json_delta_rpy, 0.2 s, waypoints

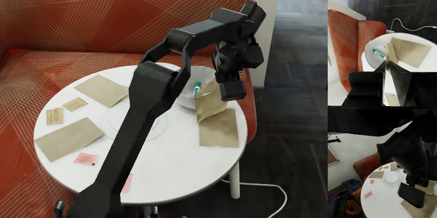R 506 -255 168, 53 6 -84, -82 -21 -53, 6. Camera -437 -162 790, 79 5 -62, 6 -100 0

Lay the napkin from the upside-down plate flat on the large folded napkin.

{"arm": {"position": {"x": -13.4, "y": -3.0, "z": -4.9}, "rotation": {"roll": 0.3, "pitch": 2.5, "yaw": -0.3}, "grip": 0.00}}
